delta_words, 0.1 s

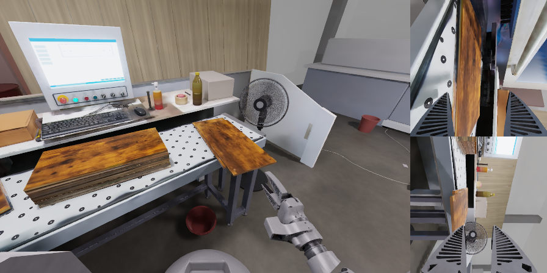R 247 493 466, -21 -4 98, -1 -100 -4, 59. L -867 521 208, -86 26 44, -23 -97 12, 120. Base. Camera 615, 0 53 85, 100 0 0

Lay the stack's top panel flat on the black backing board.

R open 1 L right 11 up 4 away 1 tipaway 0 B500500500
